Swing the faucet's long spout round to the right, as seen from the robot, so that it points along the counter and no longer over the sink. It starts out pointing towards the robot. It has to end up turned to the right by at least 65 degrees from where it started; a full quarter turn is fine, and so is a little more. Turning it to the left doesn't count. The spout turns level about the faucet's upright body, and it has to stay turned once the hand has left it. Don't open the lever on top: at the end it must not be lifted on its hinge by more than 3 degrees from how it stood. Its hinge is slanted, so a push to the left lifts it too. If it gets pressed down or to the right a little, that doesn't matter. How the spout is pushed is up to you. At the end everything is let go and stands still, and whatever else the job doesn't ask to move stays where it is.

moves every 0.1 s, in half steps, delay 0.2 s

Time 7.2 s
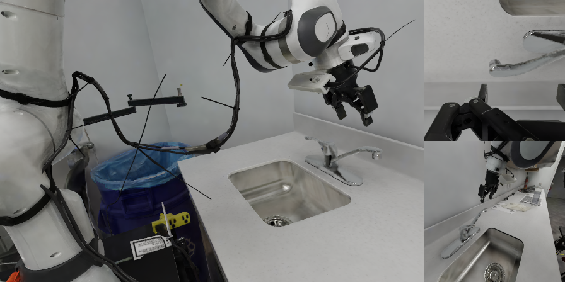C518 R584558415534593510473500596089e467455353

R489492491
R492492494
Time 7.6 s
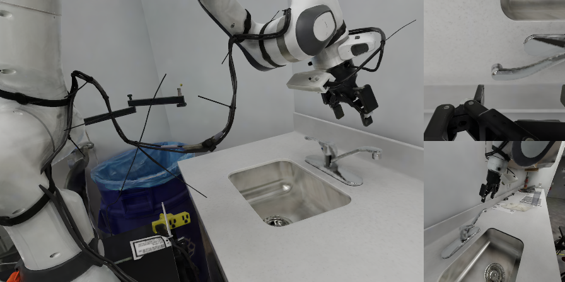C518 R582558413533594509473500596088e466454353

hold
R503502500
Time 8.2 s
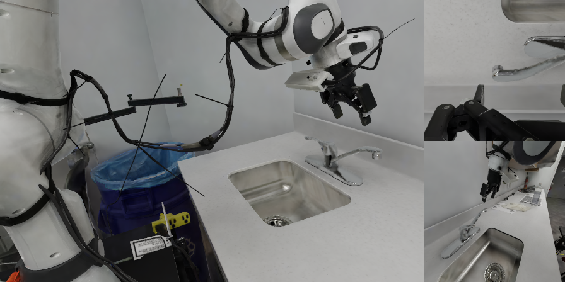C518 R581557413533594509473500596088e465453353

R503502503
R503502503
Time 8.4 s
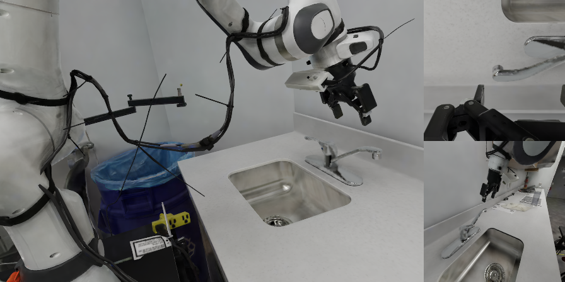C518 R581557413533594509473500596088e465453353

R503502503
R503502503
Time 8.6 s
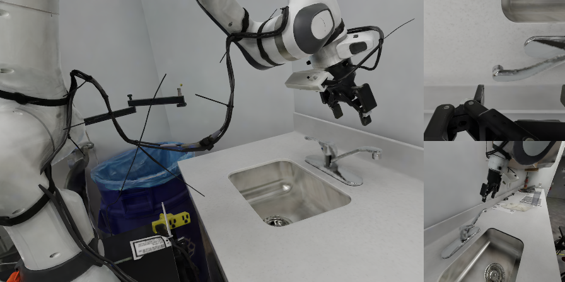C518 R581557413533594509473500596088e465453353

R503502503
R503502503
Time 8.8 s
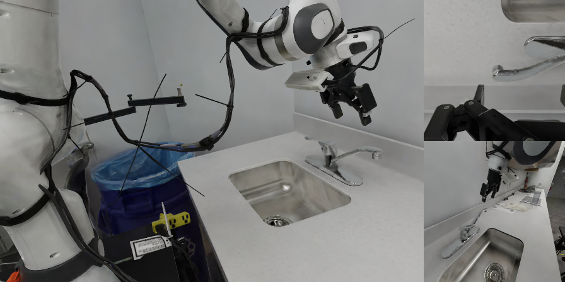C518 R581557413533594509473500596088e465453353

R503502503
R503502503
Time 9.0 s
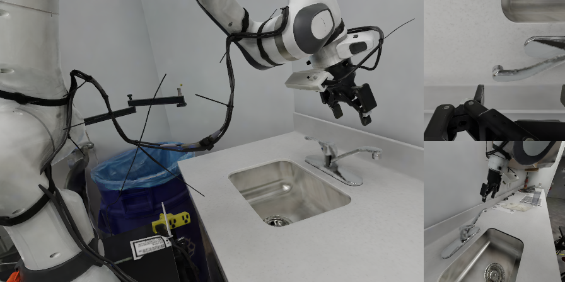C518 R581557413533594509473500596088e465453353

R503502503
R504500502
R506500503
R506498503
done
